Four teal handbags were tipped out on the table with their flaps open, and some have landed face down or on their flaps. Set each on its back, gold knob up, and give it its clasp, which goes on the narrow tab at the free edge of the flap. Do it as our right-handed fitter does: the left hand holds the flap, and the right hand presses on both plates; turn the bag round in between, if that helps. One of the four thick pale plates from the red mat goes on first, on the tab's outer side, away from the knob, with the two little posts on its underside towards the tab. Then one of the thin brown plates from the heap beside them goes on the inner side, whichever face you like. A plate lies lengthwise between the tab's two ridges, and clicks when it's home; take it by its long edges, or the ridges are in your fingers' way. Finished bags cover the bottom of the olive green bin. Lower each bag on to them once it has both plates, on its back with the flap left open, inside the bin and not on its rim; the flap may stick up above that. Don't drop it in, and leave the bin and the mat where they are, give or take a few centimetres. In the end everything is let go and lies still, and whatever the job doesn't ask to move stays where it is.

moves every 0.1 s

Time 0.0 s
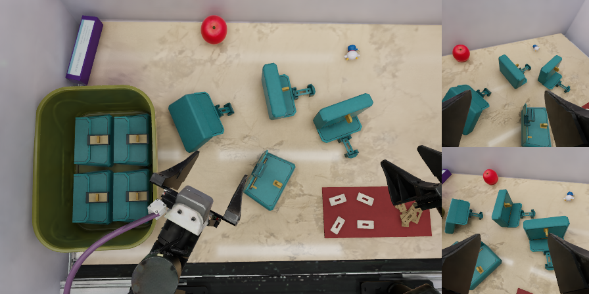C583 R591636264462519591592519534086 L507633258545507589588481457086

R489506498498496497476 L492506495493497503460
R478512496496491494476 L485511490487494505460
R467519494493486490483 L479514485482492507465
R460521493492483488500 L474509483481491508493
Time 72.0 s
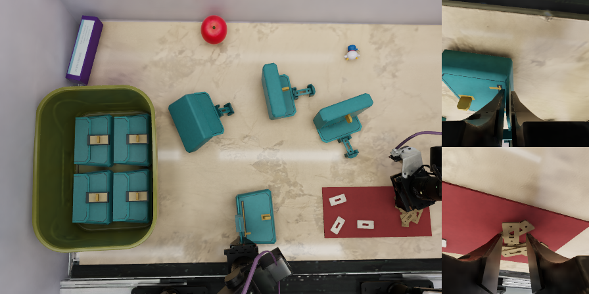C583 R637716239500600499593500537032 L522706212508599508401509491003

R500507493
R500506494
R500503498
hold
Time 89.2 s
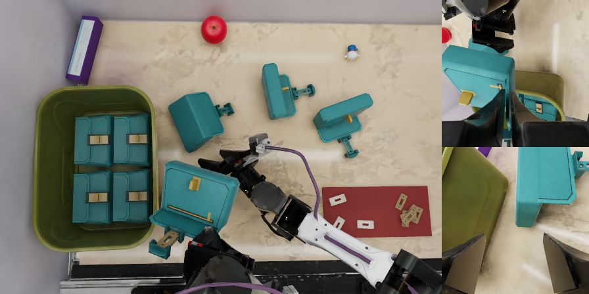C583 R501694270438527574569563536075 L502641227532585541492546411003

R488523524498508500500 L474508486486474499498
R497517514498506499500 L473506488485472498498
R505507506499504499500 L472505489485469496498
R505497505500503500500 L469502493484464494498
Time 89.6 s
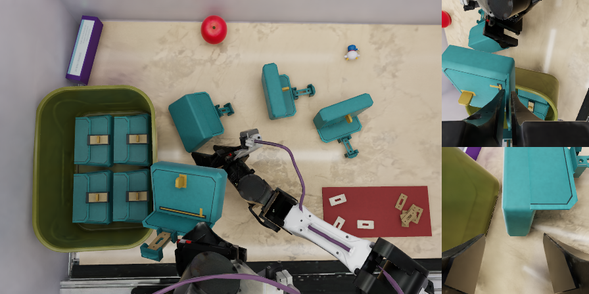C583 R498701273441529575571563532075 L499638230531583546510545411003

R505495505 L467502493484462493498
R505495505 L468503492484462492498
R504495505 L469506491483462491498
R504495505 L469507491483462490498
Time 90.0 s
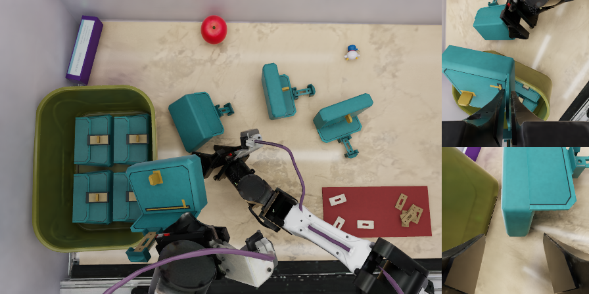C583 R498701274441529576571563531075 L493633235527580553537543417003

R504495504 L469508491483462490498
R503495504 L470509491484462489498
R502495502 L470510491484462488498
R500495501 L470512491485462487498
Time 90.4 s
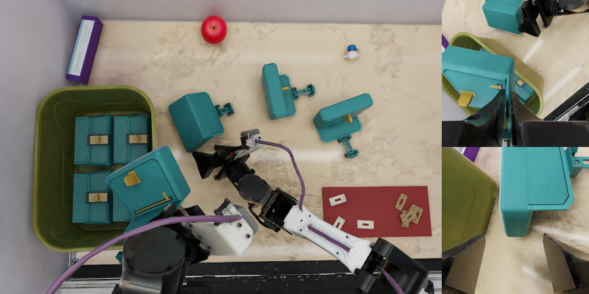C583 R498701274442529576572562531075 L487630239521578558561536430003

R500495501 L470512492486462486498
R500495500 L470514492486462486498
R500495500 L471513494486463485498
R500495500 L470513496487463485498
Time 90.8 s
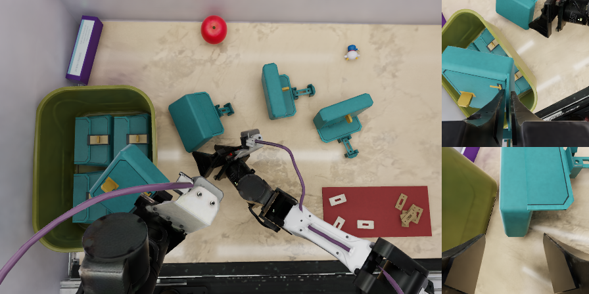C583 R498701274442529576572562531075 L479629242513578561581528448003

R500495500 L470514497487463484498
R500495500 L470516496487462484498
R500495500 L471515495488462483498
R500496500 L471517495487463483498
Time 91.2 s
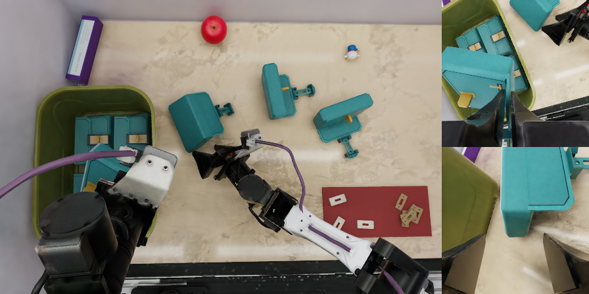C583 R498701274442529576572562531075 L472629246506578562593519467003

R500497500 L471520495486463482498
L477533497481469484498
L484547497475474485498
L491550495474480487498
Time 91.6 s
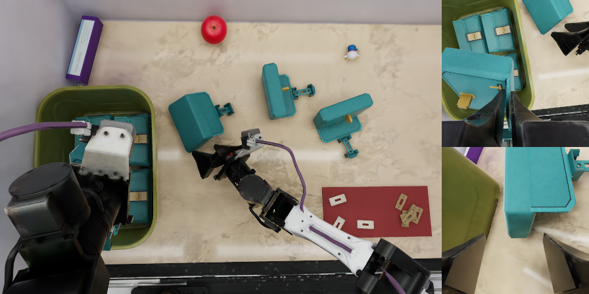C583 R498699274442528576571563531075 L464633251501581558599508487003

L494555492472483488498
L495557488470485489498
L495557485470486490498
L496561484468486490498
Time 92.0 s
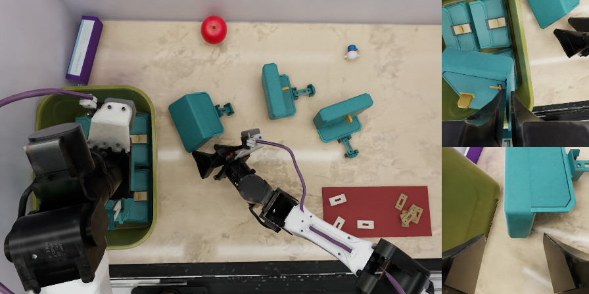C583 R498699274442528576571563531075 L462647257504590544599500489003

L496563481466487491498
L497554478469487492498
L497553476469487492498
L498552474469487493498
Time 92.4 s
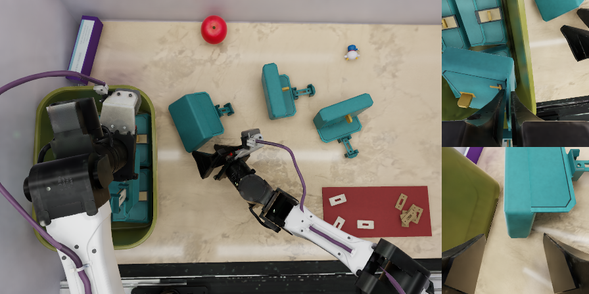C583 R498699274442528576571563531075 L462659260507595531599495490003

L498552472468487493498
L499552470467487493498
L500548468468487494498
L500540465470487495498
